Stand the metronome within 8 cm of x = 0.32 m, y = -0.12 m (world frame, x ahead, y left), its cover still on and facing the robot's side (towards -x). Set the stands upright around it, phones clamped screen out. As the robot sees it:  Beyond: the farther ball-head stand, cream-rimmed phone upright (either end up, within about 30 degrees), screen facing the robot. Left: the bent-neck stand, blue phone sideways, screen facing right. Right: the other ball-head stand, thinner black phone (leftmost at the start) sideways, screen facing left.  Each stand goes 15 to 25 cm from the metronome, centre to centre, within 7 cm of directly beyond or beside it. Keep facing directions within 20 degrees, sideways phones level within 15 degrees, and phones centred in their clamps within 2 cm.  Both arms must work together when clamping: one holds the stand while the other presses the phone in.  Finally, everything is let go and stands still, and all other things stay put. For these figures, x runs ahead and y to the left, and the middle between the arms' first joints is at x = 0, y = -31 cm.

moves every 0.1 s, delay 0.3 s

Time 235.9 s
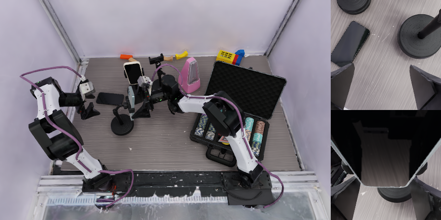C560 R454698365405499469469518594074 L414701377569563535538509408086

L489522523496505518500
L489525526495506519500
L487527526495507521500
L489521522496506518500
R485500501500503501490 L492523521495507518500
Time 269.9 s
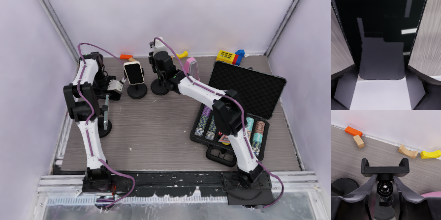C560 R482687429473524593596494529024 L405729411500600500484500401071

R500468498505500505490
R500468499506500505490
R500469499506500505490
R500469499506500505490
R500470499506500505490
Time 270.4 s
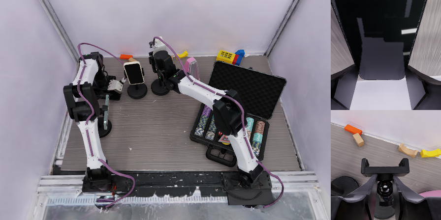C560 R482687428473526593595493529024 L405729411500600500484500401071

R500470501506500505490
R499472502506500506490
R499478502505500505490
R497485502504500504490
R497492503503500503490
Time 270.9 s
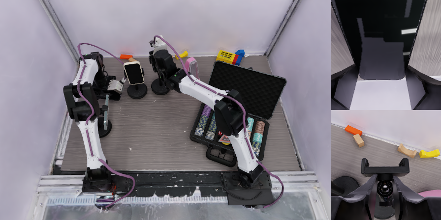C560 R483685428473525593595493529024 L405729411500600500484500401071

R498497502
R499500502
R499503501
R499504501
R499505501
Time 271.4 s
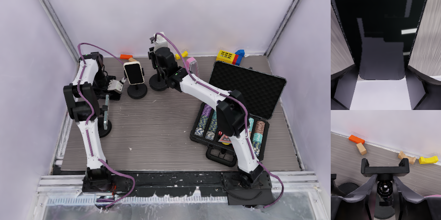C560 R482679428472520594596496529024 L405729411500600500484500401071

R499505501
R500505501
R499505501
R499504500
R499505500
R500505501
R502504488501492498490
R504503475502484496490
R507504461503477496490
R513500453503473496490
R515491452504471498490
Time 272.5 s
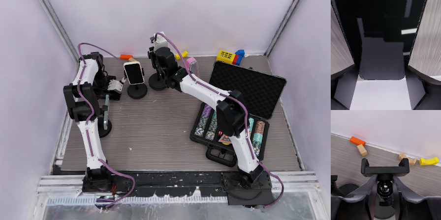C560 R482679427470519594595496531024 L405729411500600500484500401071

R516488453505470500490
R515491452505469501490
R513498450504468500490
R512507447502467499490
R512512446501466498490
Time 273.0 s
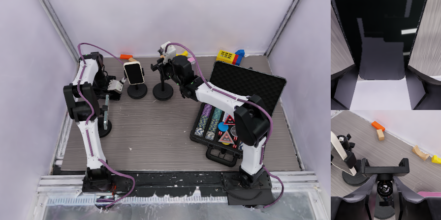C560 R489679410442519579580494560024 L405729411500600500484500401071

R512514444500466498490
R513514443500466498490
R513515444500467499490
R513516444499467498490
R512520446499469498490
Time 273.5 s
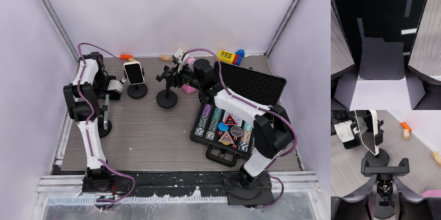C560 R496677394418517555555494583024 L405729411500600500484500401071

R512523449498470497490
R512527451498473496490
R512529454497474496490
R512533458496477496490
R511536461496479496490
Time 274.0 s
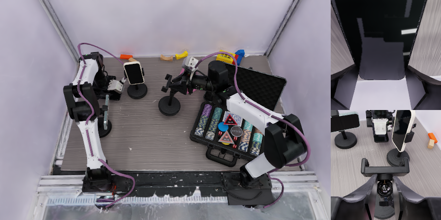C560 R500675382406512531530490595024 L405729411500600500484500401071

R509542469493484495490
R507545475490488494490
R506545480488492494490
R505546484487494494490
R505547486486495493490
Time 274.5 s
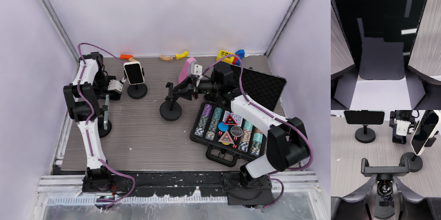C560 R502676373401511511509485598024 L405729411500600500484500401071

R505547487486495493490
R505548488485496493490
R505550488484496493490
R505552487484496493490
R505550487484496493490
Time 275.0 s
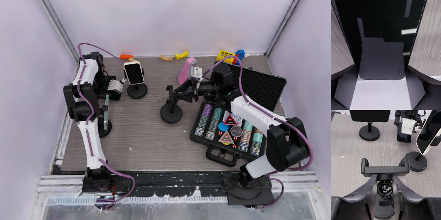C560 R503678372401512509507485599024 L405729411500600500484500401071

R505547487485496493490
R505543487486496494490
R505542487486496494490
R505542487486496494490
R505542487486496494490
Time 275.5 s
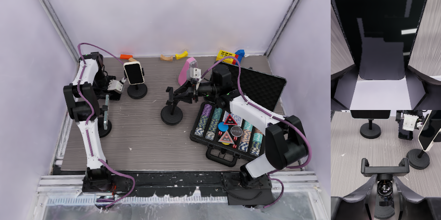C560 R503681372401513509507487599024 L405729411500600500484500401071

R505539487487497495490
R504528489489497496490
R503518491491499497490
R503518493491500496490
R503518494491501496490
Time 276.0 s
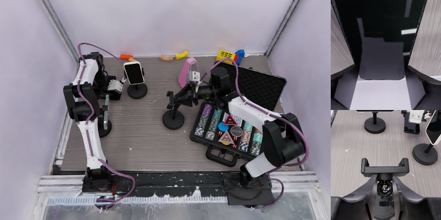C560 R503686370401515505503491600024 L405729411500600500484500401071

R503518495491501496490
R503517495491501496490
R503517496491502496490
R503516497492502496490
R503516497492502496490
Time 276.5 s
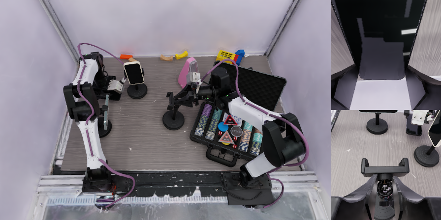C560 R503686370401515503502490600024 L405729411500600500484500401071

R503515497492502496490
R503515497492502496490
R503515497492502496490
R503515497492502496490
R503515497492502496490
R503515497492502496490
R503515497492502496490
R503515497492502496490
R503512497493502497540 L499486497501499495490
R503508497494502497540 L497471495503498490490
R503504497495502498540 L496457492505497486490
R499487505503502501511 L495462493505498487490
R497477510509502503507 L502456490507498486490
R496475512511501504500 L511454488507499484490
R495474513512501505500 L517453487508499482490
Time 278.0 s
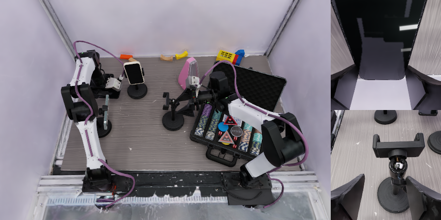C560 R505694366402521501502505600067 L403722410507600501488502401071

R495472514513501505500 L522449486509498480490
R495472514513501505500 L524449486510497480490
R495472514513501505500 L527450485510496479490
R495473513513501505500 L533453485509496478490
R495475511512501505500 L536457484508495478490
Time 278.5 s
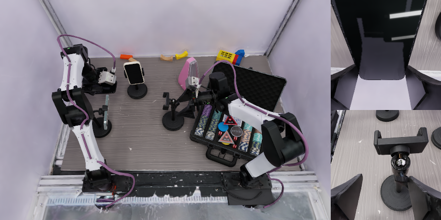C560 R505695365403522501502507600070 L405709406520598508492510401071

R497482507509500504500 L538462483506495477490
R499489503505500502500 L531474487504496481490
R503492501503501501500 L535478486502497480490
R506494499502501501500 L539480486501498480490
R509496499501502501500 L545478483501498478490
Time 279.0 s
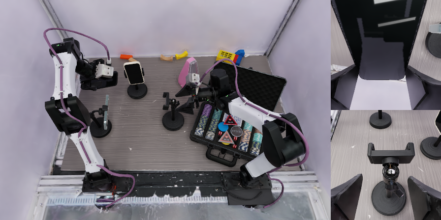C560 R504689369402518504503498600070 L414691401537591521499522403071

R508500499 L538481486501498481490
R510503497499502500500 L544481484501500479490
R511506495498503499500 L547484484500500477490
R514507495497503499500 L552487481499501475490
R518506494498504499500 L555490481499501474490
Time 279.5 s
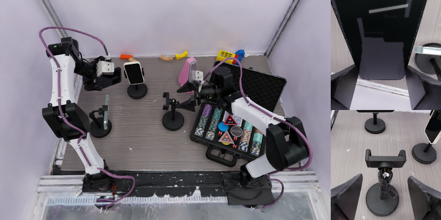C560 R506684370401515507505491599070 L423684395549584524507523403071

R522508494498506499500 L556492482501502473490
R523510493497506499500 L552495485501502474490
R510508493495503496460 L551501486501502473490
R496506494493501493460 L551504488502502473490
R487507495490499490467 L550507488501502473490
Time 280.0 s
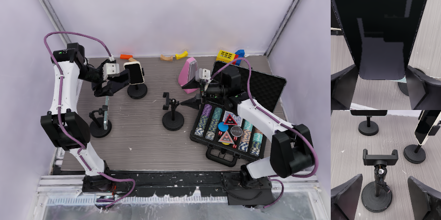C560 R511679371402513513511486598070 L438682385565574520512516402071

R481508496490499488494 L550506488502503473490
R480515497489499487500 L550505490503503472490
R481526497487500485500 L549507489503504472490
R488530497488500488500 L549507489503504472490
R495529497490501490500 L549506490504504472490
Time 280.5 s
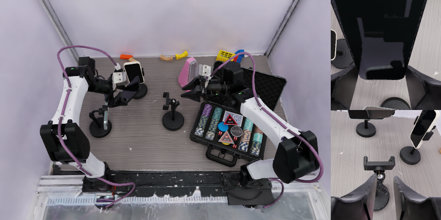C560 R509671370402516515512483598027 L452688377579559518516509402071

R500526497492501493500 L548504491504505473490
R500522498493500495500 L538497495505505477490
R499519497493499496500 L534492499506505480490
R498518497494499496500 L530491501506505482490
R498517497494499497500 L530494497506506484490
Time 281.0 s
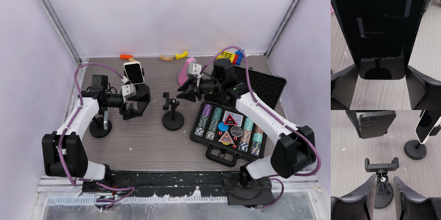C560 R506674370404525515512487599027 L467698369590541516517501402071

R498511497496499498500 L527494495505506485490
R499505498 L522493496506506487490
R500502499 L518492497506505488490
L516492496506506490490
L515495495505506491490
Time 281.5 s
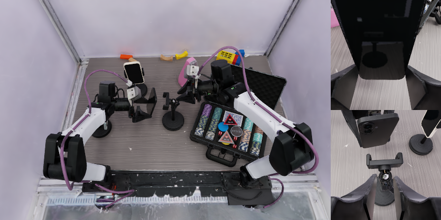C560 R505678369405529513511492599027 L476700368594529517518498402071

L515497493505506492490
L515500493504506492490
L512502493503506494490
L508501495503505495490
L506502496503505496490
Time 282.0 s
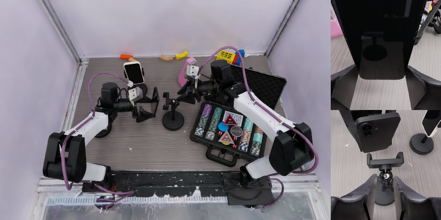C560 R505678369405529512511493599027 L480699368596521517518499402071

L505503495503505496490
L504505494502505497490
L504506494502505497490
L504504495502505498490
L503500498503503498490
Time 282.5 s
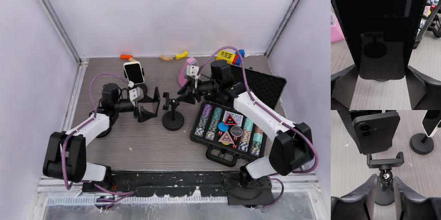C560 R505678369405529512511493599027 L482698368597518517517500401071

L502496500504502499490
L501496501503501499490
hold
hold
hold
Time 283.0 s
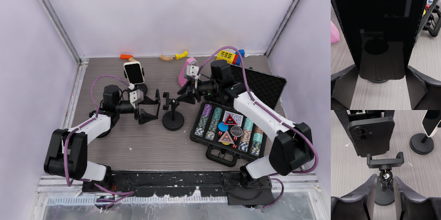C560 R505678369405529512511493599027 L483699366598516513513500401071

hold
hold
R495501501
R491501503500499500500
R488501503
R487499504
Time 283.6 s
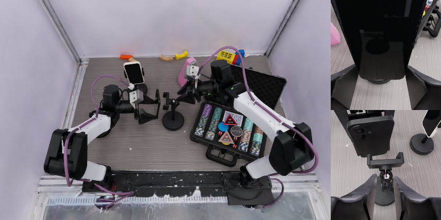C560 R505678369405529512511493599027 L483699366598515512512501401071

R488493505501499500500
R489489507
R489487508
R490488506
R493489506
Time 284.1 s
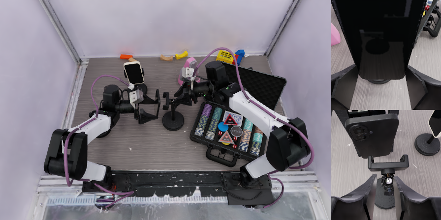C560 R501681369405530508507495600027 L483699366598515512512501401071

R496489507
R498489507502503501500
R498488507502503501500
R498488507502503501500
R498489506501503500500
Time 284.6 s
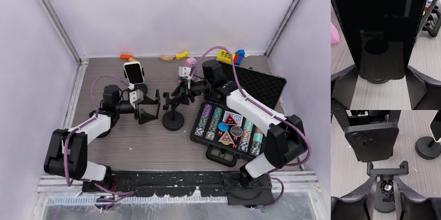C560 R499681369405530507505495600027 L483699366598516512512500401071

R499490505
R499495503
hold
R500503499
R500503498
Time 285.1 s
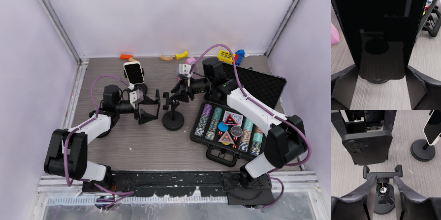C560 R499678371405529510508492599027 L483699366598516512512500401071

R501502498
hold
hold
hold
hold
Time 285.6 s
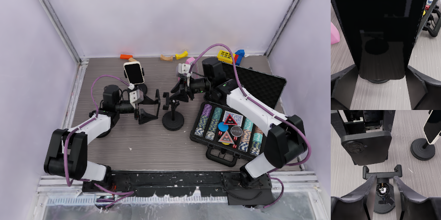C560 R499679371405530510508493599027 L483699366598516512512500401071

hold
R491498500501497501500 L501499503500502501490
R483497499501496501500 L502500506500504501490
R482498499501496501500 L502499507500504501490
R482502499500496501500 L502499503501504500490
R486504500500497500500 L501499497501503500490
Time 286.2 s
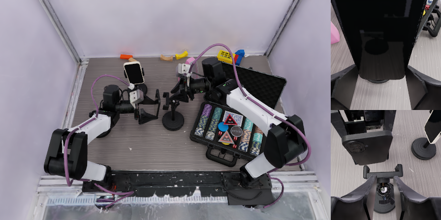C560 R498678371405530509508494600027 L483699367598516512512500401071

R489502503 L500497496501503499490
R492504502500498500500 L501496497501503499490
R496505502 L501496497501503499490
R497506502500500500500 L501496497501503499490
R497508501499500500500 L501496497501503499490
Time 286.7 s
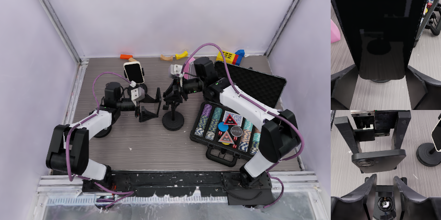C560 R492680370405531504503495600027 L483700369598518511512499401071

R497509501499499499500 L500497498
R497511501 L500498499
R498510501
R498507500
R499504500
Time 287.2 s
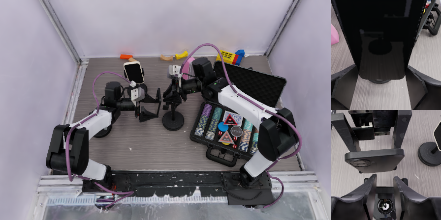C560 R492682371405532503502497600027 L483699368598517509509500400071

R499503500
R499503500
R499503500
R499503500
R499504500
R500504500
R500505499
R501505499
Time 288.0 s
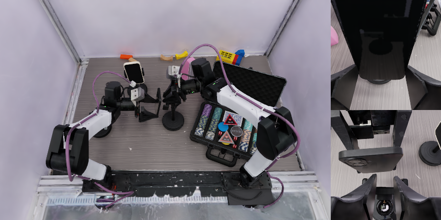C560 R491683371405532503502497600027 L484699368598517508508500400071

R501505498
R501503498
R501502499
R501502499
R501502499
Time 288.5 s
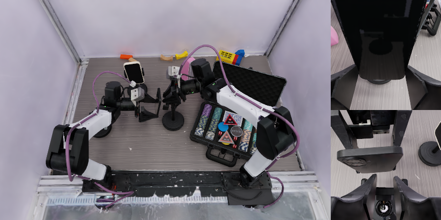C560 R491684371405532503502497600027 L484699368598517508508500400071

R501502499
R501502499
R501502499
R501502499
R501502499
R501502499
R501502499
R501502499498500499519 L502501500501500500490
R501502498498500499519 L505503500502501500490
R501502496498500499528 L507504501502502500490
R501502495499500499516 L508505501503503500490
R501502494499500499524 L507502501503502500490
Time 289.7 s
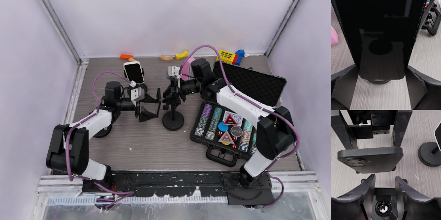C560 R491684371405531502501496600044 L484699368598517508508500400071

R501502493499501499519 L504498502504502500490
R501502493499501499525 L503496502505501500490
R501502494499501499518 L502496502505501500490
R501502494499501498521
R501502495499501498515
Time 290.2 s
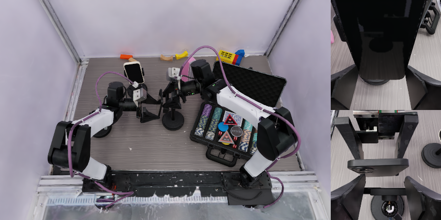C560 R491684369405531500499497600064 L485701368598518506506500400071

R501502496499501498513
R501502497499502498508
R501502498499502498508
R501502498499502498508
R501502498499502498508
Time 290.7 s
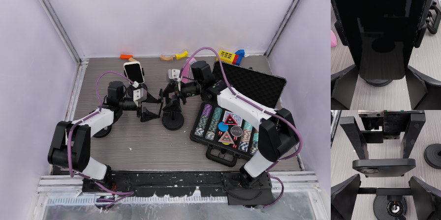C560 R491684367405531499498497600078 L486701368598517506505502400071

R501502498499502498508
R501502499499502498508
R502501500499502499508
R502501500498502499508
R502501499498501499508
R501501499498501499508
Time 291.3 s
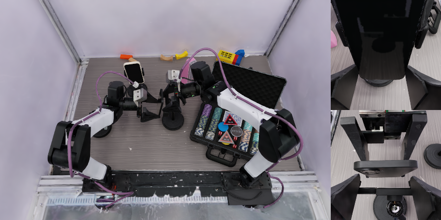C560 R490684367405531500498496600078 L486700368598517505505503400071

R501501499498500500508
R501501499499500500508
R501501499499500500508 L503500500
R501501500499500500508 L506501500499501500490
R500501499499500500508 L510501500499503500490
R500501499499500500508 L511502501499503500490
R500501500499500500508 L508502504
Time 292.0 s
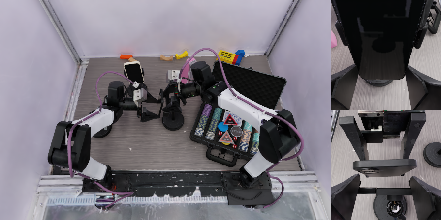C560 R491684367405532501500496600078 L486700368598517505504503400071

R500501499499500500508 L508503503498502500490
R500501499499500500508 L508503503
R500501500499500500508 L508502503499502500490
R500501500499500500508 L509502503
R500501500499500500508 L509502503499502500490
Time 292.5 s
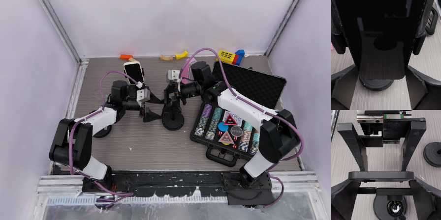C560 R491684367405532501500496600078 L489701367598518501501502400071

R500501500499500500508 L509503503
R500501500499500500508 L506503503
R500501499499499500508 L505502503
R499501499499499500508 L505502502
R499501499499499500508 L504502502
